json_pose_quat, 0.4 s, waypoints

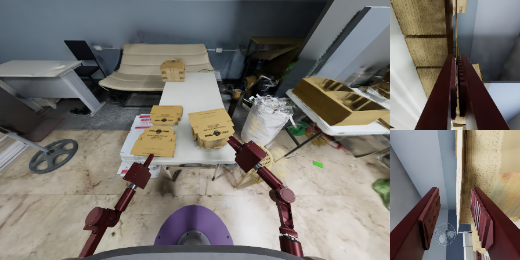R 507 -195 160, 84 54 0, 0 -1 -100, 28. L 470 249 44, 96 -30 0, 0 -1 100, 1. Camera 186 -2 637, 63 -1 -77, 0 -100 1
{"right": {"position": [0.507, -0.195, 0.160], "rotation": [0.619, -0.621, 0.338, -0.343], "gripper": 0.028}, "left": {"position": [0.470, 0.249, 0.044], "rotation": [0.568, 0.570, 0.417, 0.422], "gripper": 0.001}}

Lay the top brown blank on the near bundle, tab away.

{"right": {"position": [0.522, -0.184, 0.159], "rotation": [0.619, -0.620, 0.338, -0.344], "gripper": 0.022}, "left": {"position": [0.470, 0.249, 0.041], "rotation": [0.569, 0.568, 0.417, 0.423], "gripper": 0.000}}
